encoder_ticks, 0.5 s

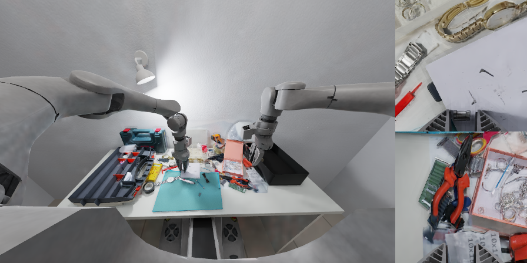R joints 18 -68 -106 -124 11 -57 78, 189 -269 155, 0 0 -100, 100 -4 0, 26. L joints -14 25 122 -75 -144 59 34, 246 117 24, -1 -1 -100, -44 -90 1, 25. Base. Camera -238 24 585, 86 0 -50, 0 -100 0
2253,1270,840,633,2172,1402,2940,26,1894,2330,3435,1193,412,2721,2430,25,0,0,2048

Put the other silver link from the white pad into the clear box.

2253,1270,840,633,2172,1402,2940,26,1891,2332,3439,1185,412,2711,2433,18,0,0,2048
